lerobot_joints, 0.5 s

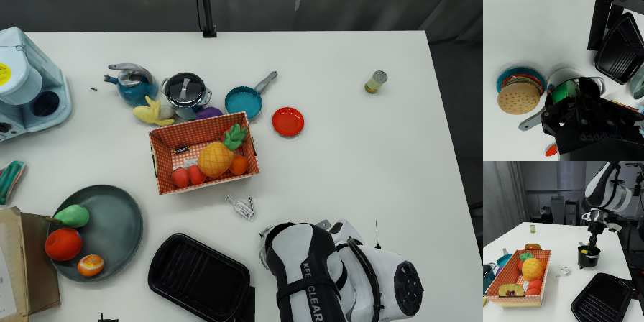R joints 9 9 -27 -146 55 145 -61, 433 -90 66, 18 37 -91, 6 92 39, 4. Camera 450 0 782, 29 -3 -96, -11 -99 0
{"j1.pos": 9.2, "j2.pos": 8.6, "j3.pos": -27.4, "j4.pos": -146.5, "j5.pos": 55.4, "j6.pos": 145.4, "j7.pos": -60.8, "grip.pos": 4}

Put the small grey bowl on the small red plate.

{"j1.pos": 8.8, "j2.pos": 8.2, "j3.pos": -27.0, "j4.pos": -147.1, "j5.pos": 55.4, "j6.pos": 145.6, "j7.pos": -60.6, "grip.pos": 0}
